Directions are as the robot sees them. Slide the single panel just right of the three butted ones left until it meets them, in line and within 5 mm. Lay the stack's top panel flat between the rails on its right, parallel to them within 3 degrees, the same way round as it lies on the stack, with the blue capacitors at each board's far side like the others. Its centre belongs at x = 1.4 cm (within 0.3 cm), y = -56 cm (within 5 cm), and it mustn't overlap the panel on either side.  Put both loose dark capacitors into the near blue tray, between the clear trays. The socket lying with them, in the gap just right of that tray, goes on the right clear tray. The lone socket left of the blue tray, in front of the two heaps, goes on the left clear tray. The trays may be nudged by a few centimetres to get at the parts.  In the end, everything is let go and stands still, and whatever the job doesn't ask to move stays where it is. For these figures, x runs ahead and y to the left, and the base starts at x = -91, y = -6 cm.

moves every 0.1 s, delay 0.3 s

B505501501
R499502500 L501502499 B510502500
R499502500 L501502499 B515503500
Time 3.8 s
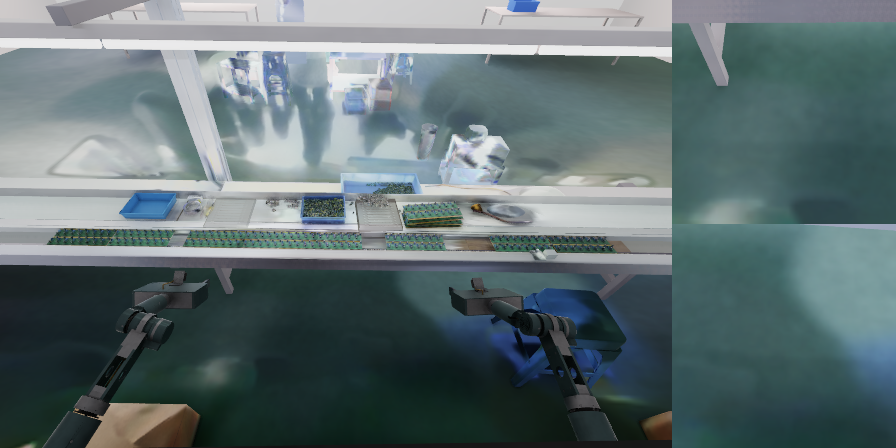C544 R602692376499569572600497504080e610644237 L395686376497566575600503501079e392644236 E500545

B518504500
B519505500
B519505500
B519505500
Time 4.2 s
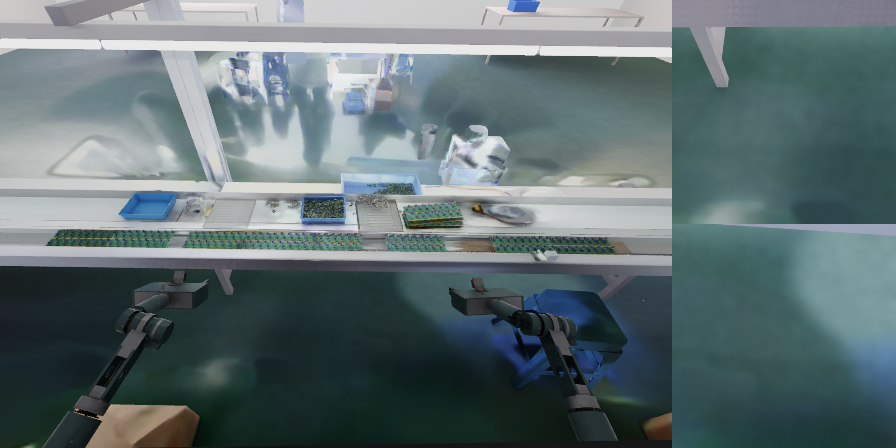C544 R602692376499569572600497504080e610644238 L395686376497566575600503501079e392644236 E500545

B519505499
B518505499
B518505500
B518505500
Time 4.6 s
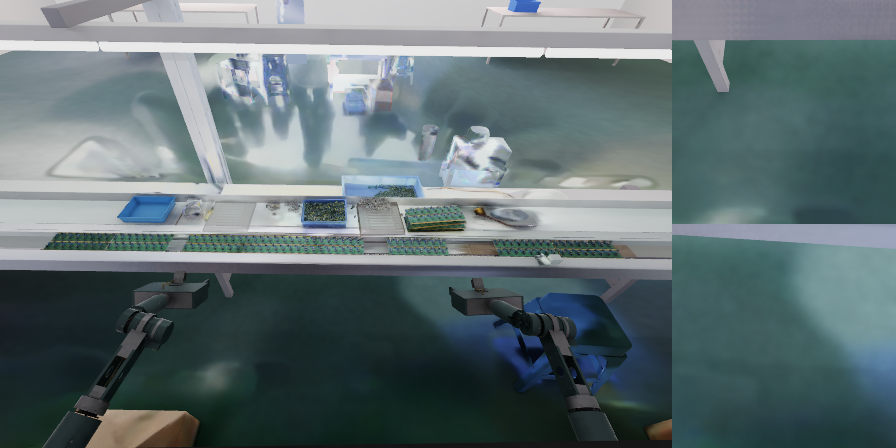C545 R603695374500569572600497504080e610646236 L396688376497566575600503501079e393646235 E500545

B519505500
B519505500
B519505500
B519505500
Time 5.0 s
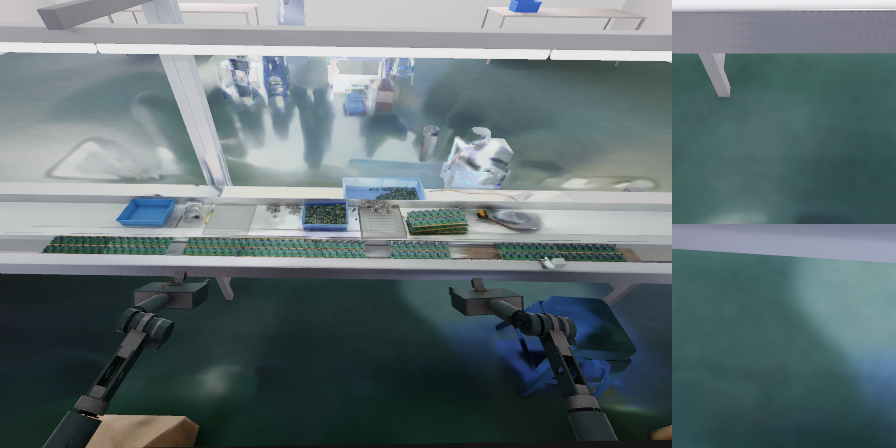C544 R601693377499569572600497504080e608645239 L393687378497566575600503501079e391645238 E500545

B519505499
B519505499
B519505500
B519505500
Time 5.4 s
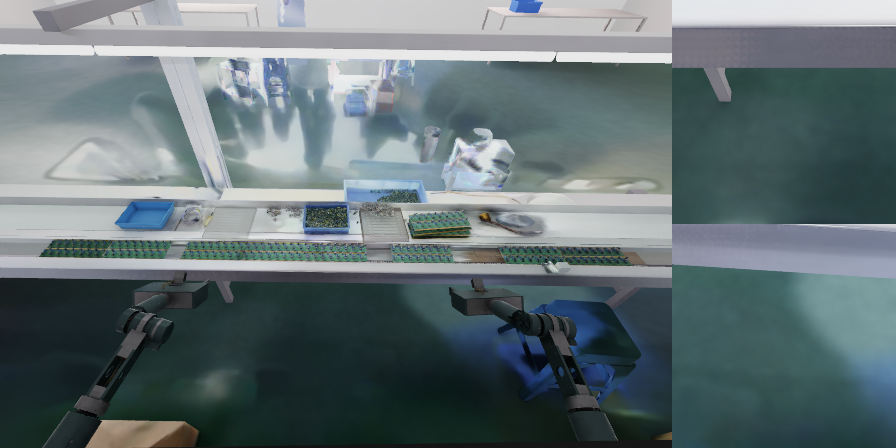C545 R600697370500569572600497503080e606648232 L393690374498566575600503500079e388648234 E500545

B519505500
B519505500
B519504499
B519504500
